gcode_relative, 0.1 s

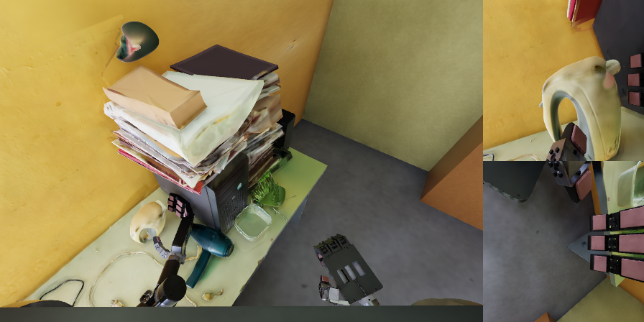R 364 -289 146, 30 78 -55, 89 -44 -14, 48, tips -26 91 161, -30 138 166, -36 162 144, -32 181 117. L 532 342 114, 37 48 -79, -87 -11 -48, 109, tips -31 -93 162, 34 -209 207, 28 -234 181, 29 -253 150. Base. Camera 110 -1 1000, 67 0 -75, 0 -100 0

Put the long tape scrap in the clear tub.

T1 G91 G1 X0.0 Y0.0 Z0.0 A0.0 B0.0 C0.0 S46.9
T2 G91 G1 X-7.5 Y-12.6 Z6.9 A-0.1 B-0.2 C-0.1 S109.0
